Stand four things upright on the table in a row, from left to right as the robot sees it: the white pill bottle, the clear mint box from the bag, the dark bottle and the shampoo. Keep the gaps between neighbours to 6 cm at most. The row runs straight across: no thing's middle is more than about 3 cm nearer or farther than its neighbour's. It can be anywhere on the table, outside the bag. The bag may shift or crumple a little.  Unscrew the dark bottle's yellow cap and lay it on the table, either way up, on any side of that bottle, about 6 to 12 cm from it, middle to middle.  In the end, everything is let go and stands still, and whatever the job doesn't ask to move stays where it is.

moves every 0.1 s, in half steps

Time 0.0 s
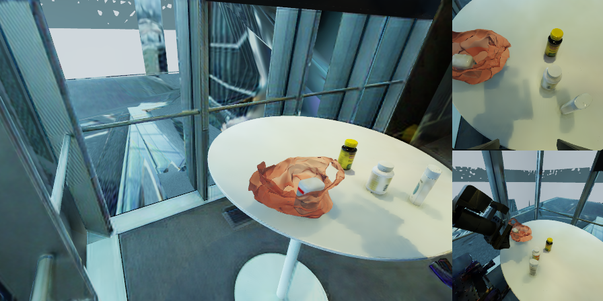C529 R623557342469572563590501543073

R496508527501502502500
R492516553501504504500
R486530595504506505500
R482546628504506505500
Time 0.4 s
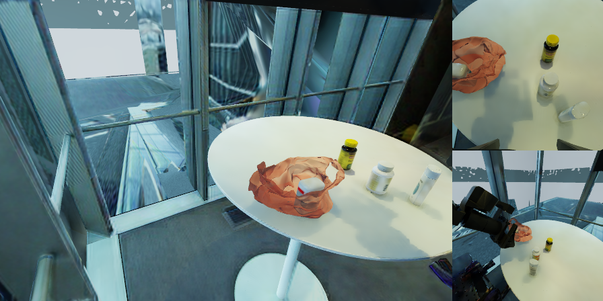C529 R622559350470570565591501540073

R477554644504506505500
R472550650508504506500
R471542652511504507500
R471540652513504506500
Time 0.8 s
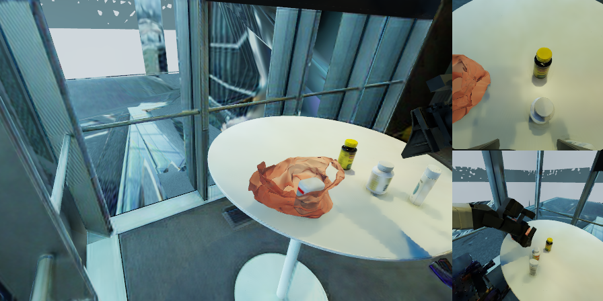C529 R619567373473568568593502536073

R475544653512504505500
R477550650510504505500
R480556647509506503500
R481560645507506502500
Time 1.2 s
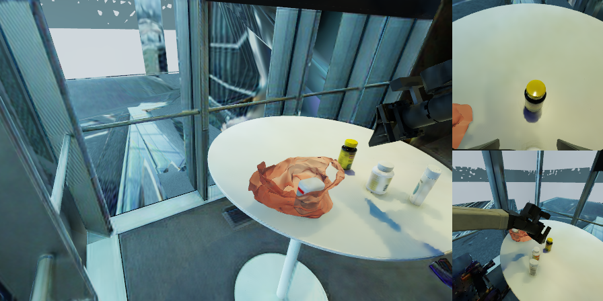C529 R615572397473563573595502532073

R484558627505506503500
R490556608503506501500
R499548563
R505540530
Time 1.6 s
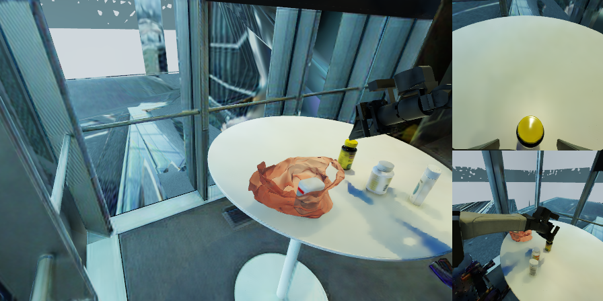C529 R612576413474559577595502531073

R511538507493504498500
R509536503493502498500
R509538503493502498500
R509538501493502498500
R507538502493502498500
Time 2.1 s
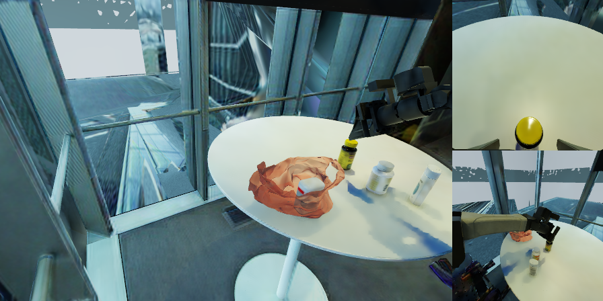C529 R612577414474559576595502531073

R506534500493502498500
R504524499
R501508497
hold
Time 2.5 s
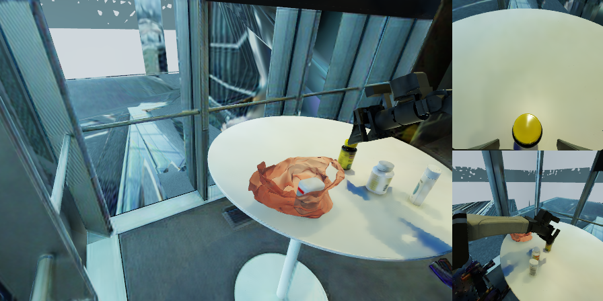C529 R613580414475561575595502530073

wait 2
R500520494
R501538489
R496560506
R490568522
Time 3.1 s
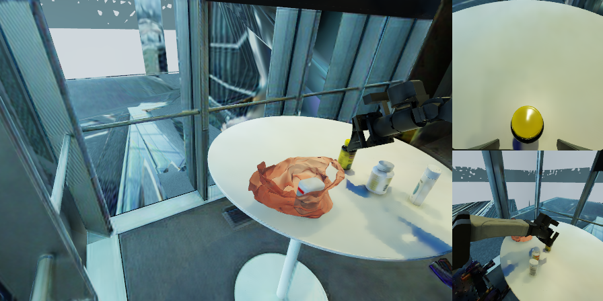C529 R613587413475563574595502530073

R483560545
R480562550
R482542548505500503500
R484520541508500504500
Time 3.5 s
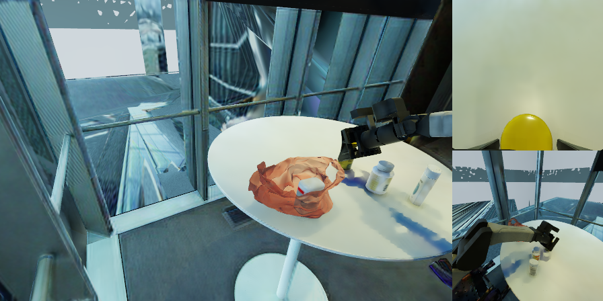C529 R611600418476565572595502530073

R487496531509500503494
R490484522509500503494
R490482516508500504493
R494486513507500502500
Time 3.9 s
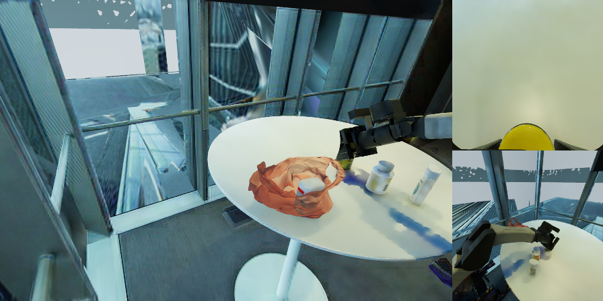C529 R610600420475563573595502530063

R494488513507500502491
R494488513505500503500
R495490510505500503473
R496494506503500501478
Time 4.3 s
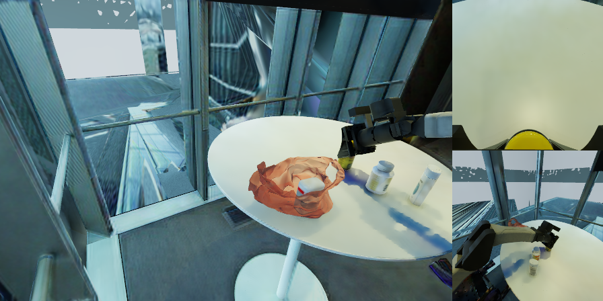C529 R610599422475561575595502530047

R498502501500500500486
R498502501500500500487
R498500501500500500487
R498500501500500500487
R498482501
R497462499
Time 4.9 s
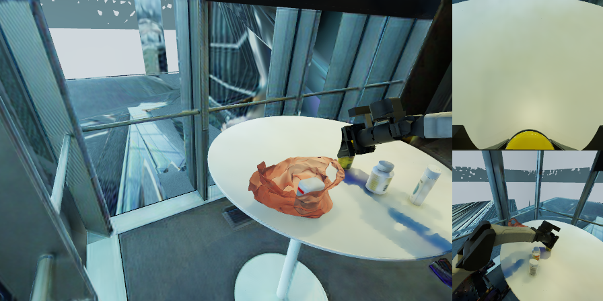C529 R610598422475561575595502530047

R499444498
R500432494
R503450489
R505474482493500498490
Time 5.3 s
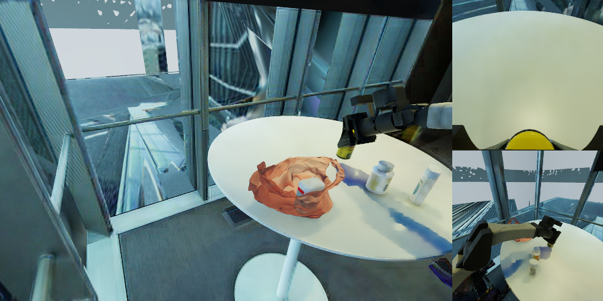C529 R609589425474557578595503530047

R507496477491500497490
R507502475489500497490
R505498477491500497490
R506496479492500496490
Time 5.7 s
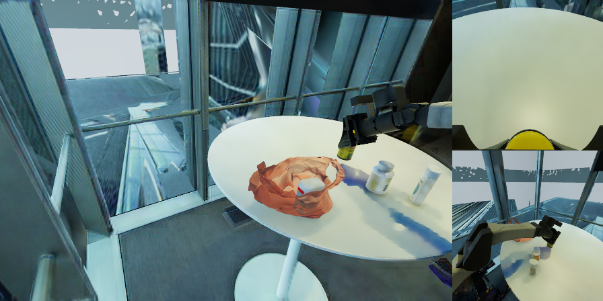C529 R609590424474560576595503530047

R503492484495500497490
R503488489
R504484492
R503482497
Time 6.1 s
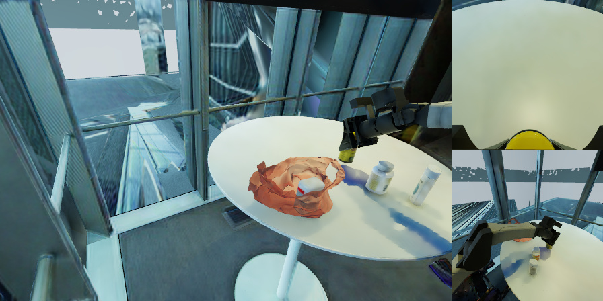C529 R610592422475562574595503530047

R502480499
R500480500
R501482502
R503490501
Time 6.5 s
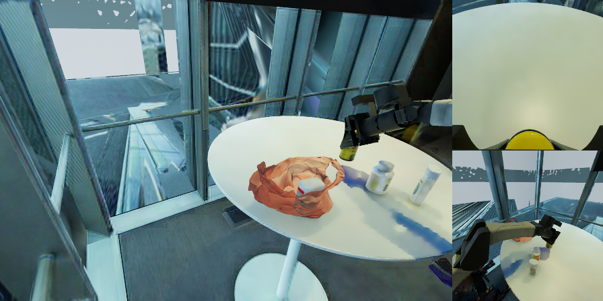C529 R610589422475561575595503530047

hold
R501506502
R501506502
R499504503
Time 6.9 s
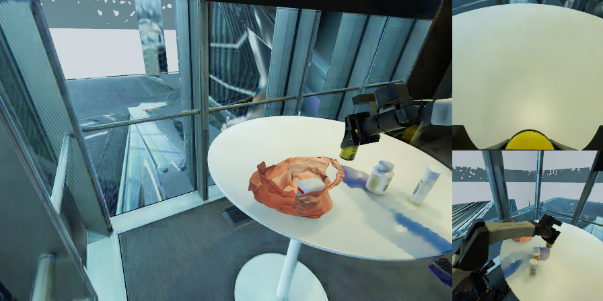C529 R610589422475562575595503530047

R501504504
R499502504
R501502504
R499502503
R499502504
R499502503
hold
R505472488
R508442472
R515396447
R519350429
R527328407
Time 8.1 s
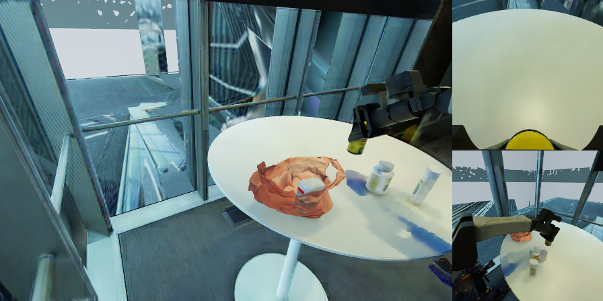C529 R612575416475560576595502530047

R531334394500498500490
R540390361493498498490
R544448341488496495490
R545530330482496495490
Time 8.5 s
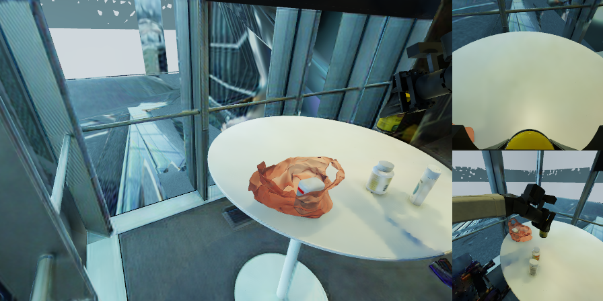C529 R619552396474557578595502530047

R539572339484496497490
R529608367491496499490
R518614398
R507610429509494503490
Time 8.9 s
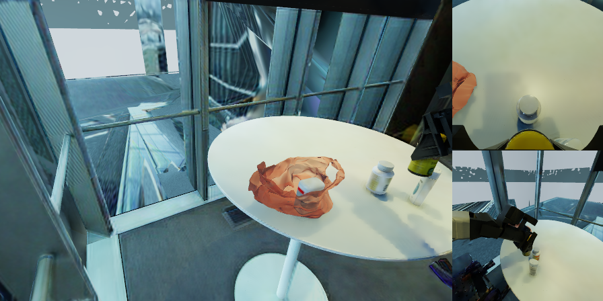C529 R627573369476567571595502530047

R501602449514494506490
R491584480517496507490
R486570502519496508490
R480550523521496508490
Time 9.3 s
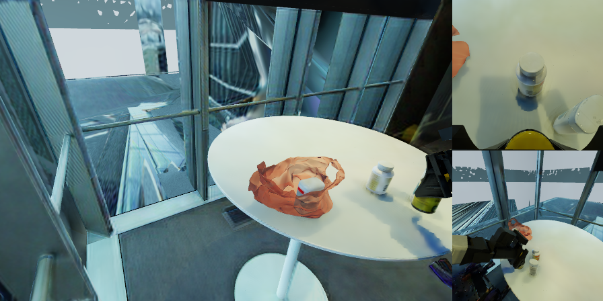C529 R629591361476566571595502530047

R479548528519496507490
R481546525512496505490
R484546516508496504490
R487530511505496503490
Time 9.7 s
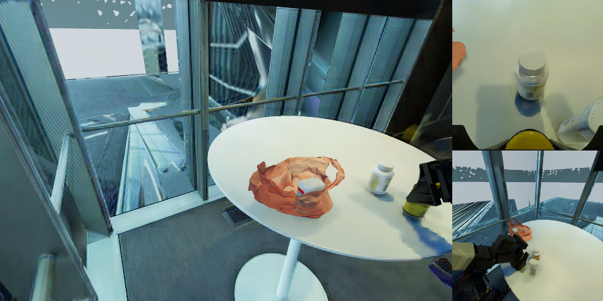C529 R628597363475562574595502531047

R486518509
R487514506
R489516504
R489520499
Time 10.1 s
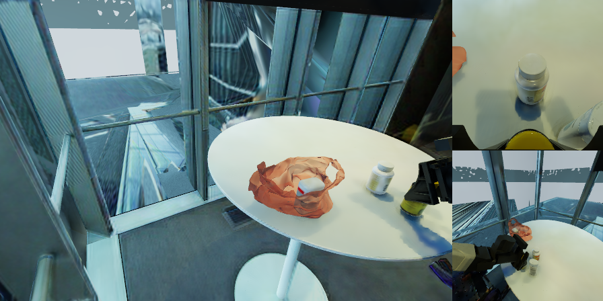C529 R628596364474559576595502531047

R491522497
R492520496
R494512496
R497504499
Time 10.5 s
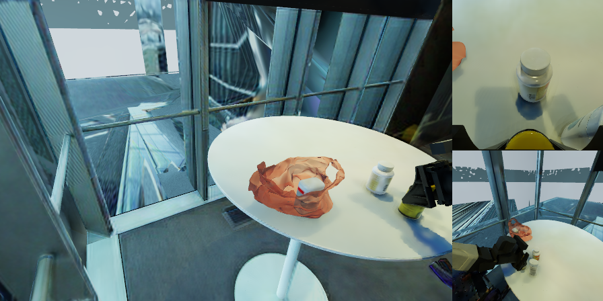C529 R627599364474561575595502531047

R497502499
hold
hold
hold
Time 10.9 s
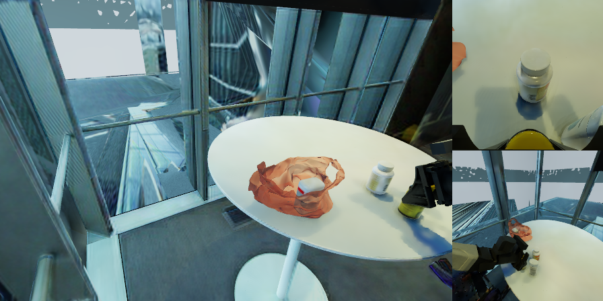C529 R627599364474560575595502531047

R499502498498500501523
R499500498500500500523
R499500498500500500519
hold
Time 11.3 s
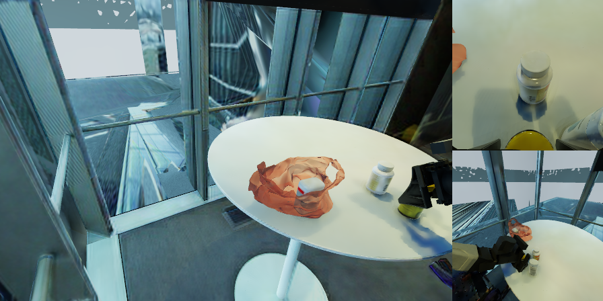C529 R627598364473560576595502531070

R501504496
R501504496
R503484491479500494500
R506462486462500487500
R507432483443500478500
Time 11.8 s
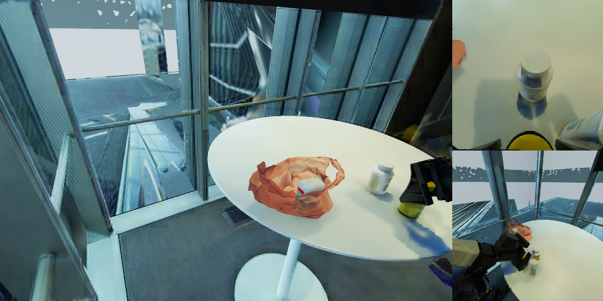C529 R627595365475566571595502531070

R511414475429500474500
R521438453414514473500
R530472423399528472500
R538510408398554478500
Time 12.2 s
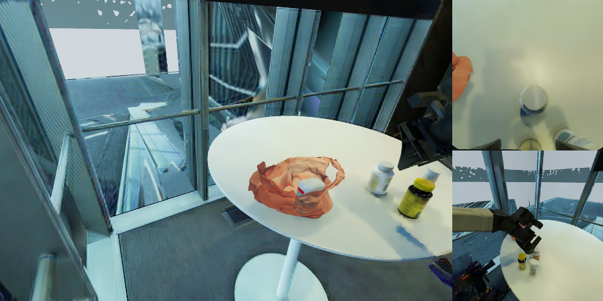C529 R624578372482583552596504526070

R540522408404578482500
R540518416417594489500
R535504432426602492500
R531492446440598496495
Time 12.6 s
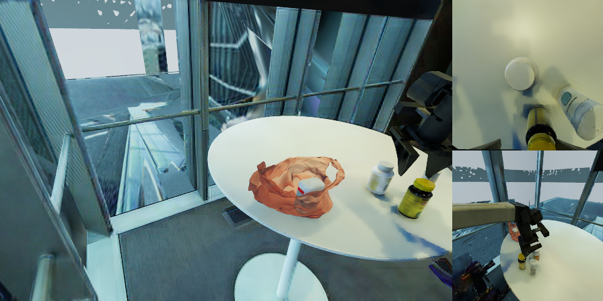C529 R624581366497598521599506488068

R530486455449590499495
R531488461463566497500
R526488464474542498500
R518490471482524497500
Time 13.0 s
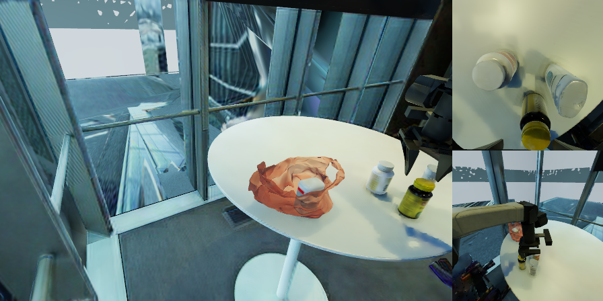C529 R627580363502600507592501460063

R512490479489516497500
R511490488491512499500
R510490491493510498500
R511492494496508499500
